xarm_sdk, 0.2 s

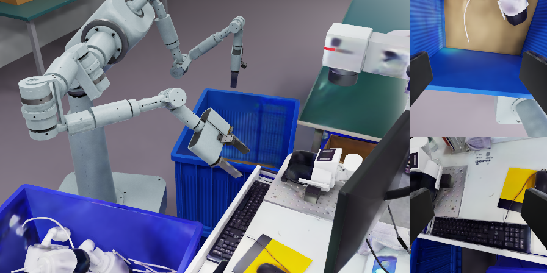R 504 -518 820, 71 5 -70, -20 -94 -26, 88. L 441 407 621, -4 0 -100, -1 -100 0, 88. Camera 515 -1621 1666, -9 82 -56, 99 11 0
right.set_servo_cartesian([503.5, -517.9, 820.5, -159.3, -41.4, -26.0])
right.set_gripper_position(848)
left.set_servo_cartesian([440.6, 407.3, 621.2, 179.9, 2.5, -0.4])
left.set_gripper_position(849)

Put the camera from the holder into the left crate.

right.set_servo_cartesian([518.7, -474.0, 841.1, -159.1, -39.7, -25.5])
right.set_gripper_position(845)
left.set_servo_cartesian([440.6, 407.3, 621.2, 180.0, 2.5, -0.4])
left.set_gripper_position(847)
